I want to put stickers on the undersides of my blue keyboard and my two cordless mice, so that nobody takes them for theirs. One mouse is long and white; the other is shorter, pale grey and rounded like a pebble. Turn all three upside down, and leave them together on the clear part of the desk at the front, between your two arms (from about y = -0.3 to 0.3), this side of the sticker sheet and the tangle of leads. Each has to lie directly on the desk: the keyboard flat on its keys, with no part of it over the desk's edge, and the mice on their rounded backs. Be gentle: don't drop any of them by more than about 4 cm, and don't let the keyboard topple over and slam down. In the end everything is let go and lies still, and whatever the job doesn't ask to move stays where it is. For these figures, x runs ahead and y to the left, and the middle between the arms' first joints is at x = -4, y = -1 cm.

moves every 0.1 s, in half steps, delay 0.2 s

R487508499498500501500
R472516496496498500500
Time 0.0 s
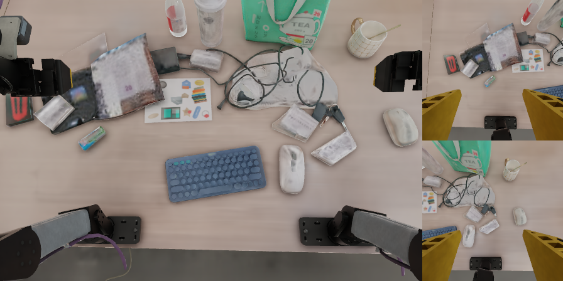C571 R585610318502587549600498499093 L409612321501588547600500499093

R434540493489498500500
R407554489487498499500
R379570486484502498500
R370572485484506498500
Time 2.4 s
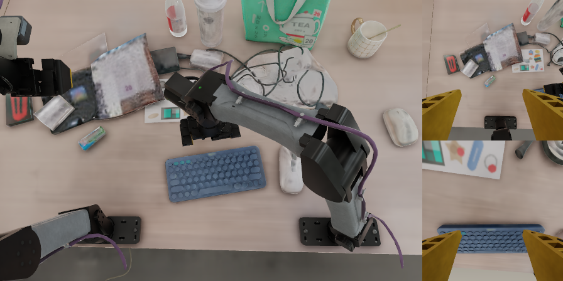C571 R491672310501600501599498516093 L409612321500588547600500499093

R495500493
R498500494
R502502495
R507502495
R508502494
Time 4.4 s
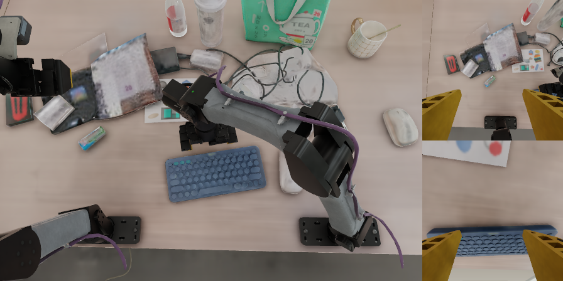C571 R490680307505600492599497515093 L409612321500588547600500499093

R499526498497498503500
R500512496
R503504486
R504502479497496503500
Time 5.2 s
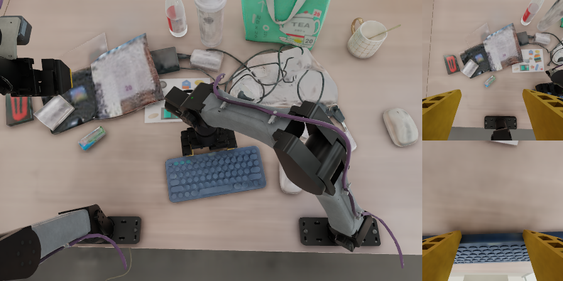C571 R490686305505599488599497515093 L409612321500588547600500499093

R494490429497482503500
R497492425494480502500
R500492422492480501500
R502492423492480501500
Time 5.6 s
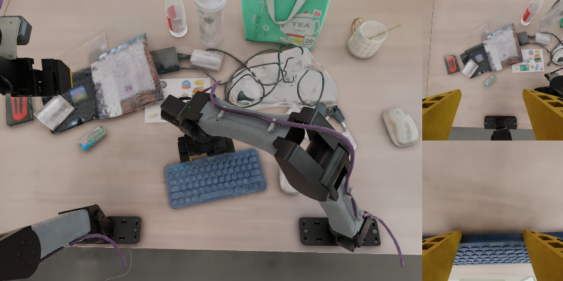C571 R489685301505600492598497520093 L409612321500588547600500499093

R503494420492480501500
R506494415491480499500
R507494414489480500500
R510494416489480500500
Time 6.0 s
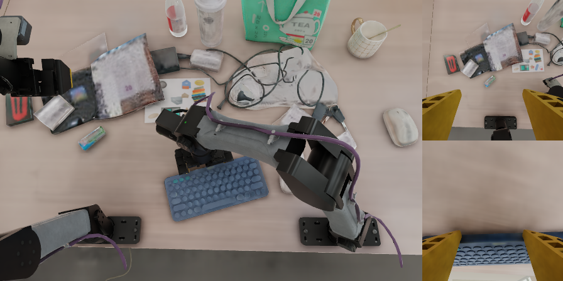C571 R487685293505600493596497527093 L409612321500588547600500499093

R515494416489480500500
R515494418491480499500
R516494415491478499500
R519496416491480499500
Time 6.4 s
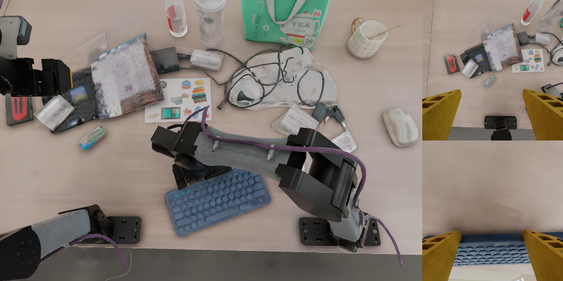C571 R486685285506600493594497534093 L409612321500588547600500499093

R522496417488480498500
R524496423488482498500
R522496434490484498500
R525496440490486496500
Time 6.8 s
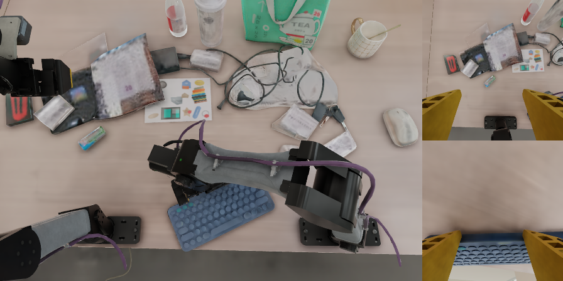C571 R486685277506600494591497542093 L409612321500588547600500499093

R526498443490488496500
R527498445490488496500
R529496445488488496500
R528498449488490496500
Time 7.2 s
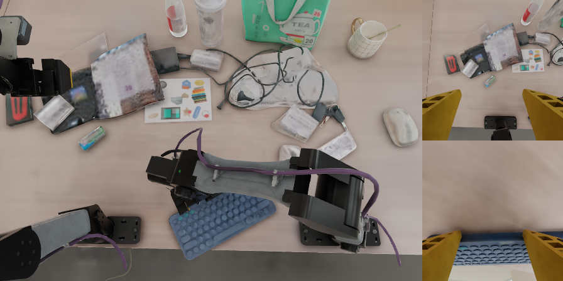C571 R486685272506600495589497546093 L409612321500588547600500499093

R528498449488490496500
R528498449490490496500
R528498453490490496500
R528498458490492496500
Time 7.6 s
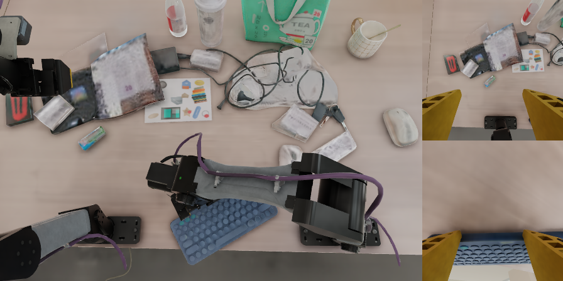C571 R486685269505600495587498548093 L409612321500588547600500499093

R528498464489494494500
R527498467489494494500
R527498467489494494500
R527498467489494494500
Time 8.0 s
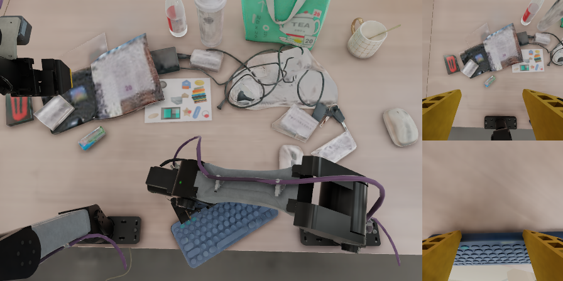C571 R486685268505600495587498550093 L409612321500588547600500499093

R526498469490496496500
R523498477491498495500
R517498489494498496500
R510496498
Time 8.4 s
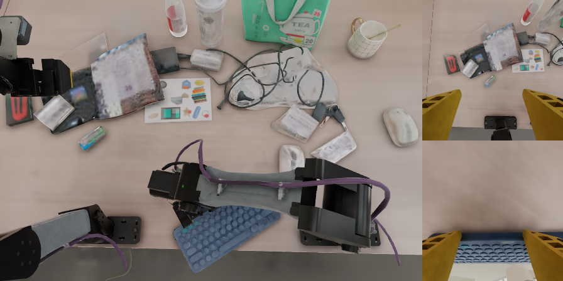C571 R488685265506599492586499551093 L409612321500588547600500499093

R509496501
R508498503
R506498504
R505498507
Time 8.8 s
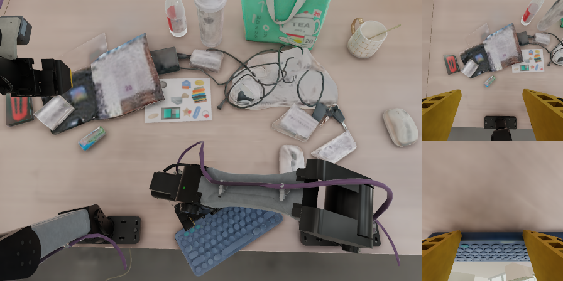C571 R489685263507599489586500552093 L409612321500588547600500499093

R505498507
R503498507
R503498507
R501500508
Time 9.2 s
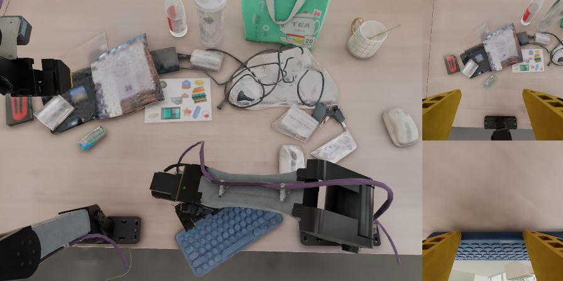C571 R489685263507599489585500552093 L409612321500588547600500499093

R501500508
R499500507
R499500507
R500500506
R500500504
hold
hold
hold
R500500504
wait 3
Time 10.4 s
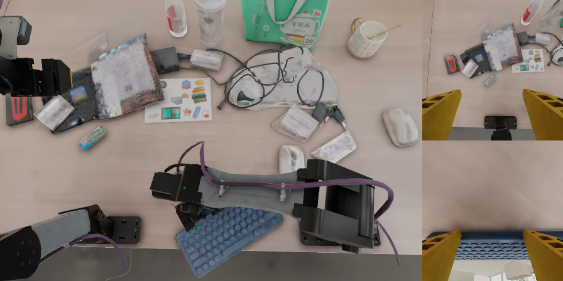C571 R490685263508599489585499552093 L409612321500588547600500499093

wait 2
R493484505503500501500
R490468508506500504500
R483434511511498506500
R476404515518494512500
R465408495533468517500
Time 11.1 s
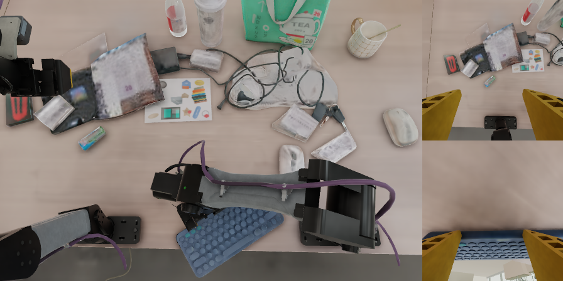C571 R491683263510599490585497553093 L409612321500588547600500499093

R461424469546440522500
R467452436556412520500
R469472426564398519500
R472486427569394521500
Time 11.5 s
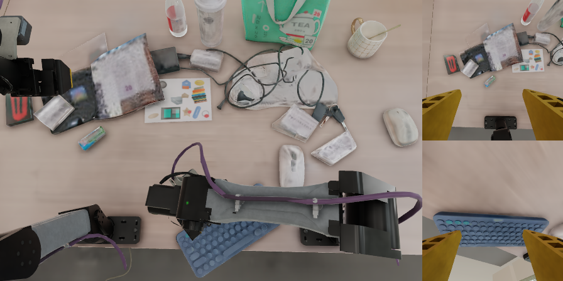C571 R492672259508599506573490567093 L409612321500588547600500499093

R457486429573392528500
R451486425574392536500
R449484415572392543500
R459486409573394550500
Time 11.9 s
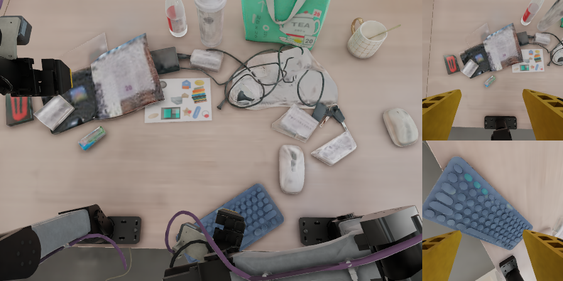C571 R497671244497592538522463590093 L409612321500588547600500499093

R464484400571396555500
R473478405563408558500
R478468407552420563500
R473460425533444558500
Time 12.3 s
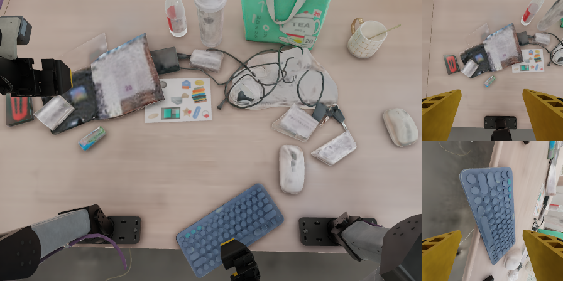C571 R503675232459572556472432568093 L409612321500588547600500499093

R469454437516464554500
R460456452500484546500
R461462464489494537500
R465470469486498530500
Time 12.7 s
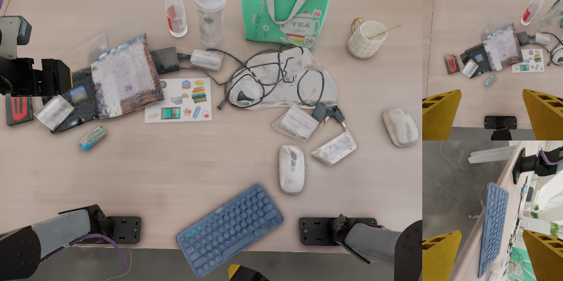C571 R506674224432552552462415536093 L409612321500588547600500499093

R470474469483500527500
R472478470482500525500
R472478470482502525500
R475482471483502522500
